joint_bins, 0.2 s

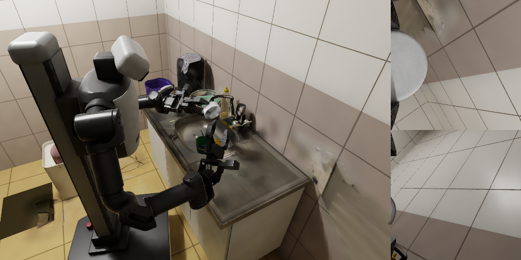R joints -10 -25 18 -96 -89 28 44, 465 -15 298, 37 79 48, 61 18 -77, 92. L joints 21 27 6 -130 93 21 -7, 452 139 285, 81 -56 16, -38 -31 87, 83. Camera 228 -883 936, 11 79 -60, 99 -13 0

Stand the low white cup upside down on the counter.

126 124 124 128 123 132 127 255 132 132 137 125 136 130 129 116
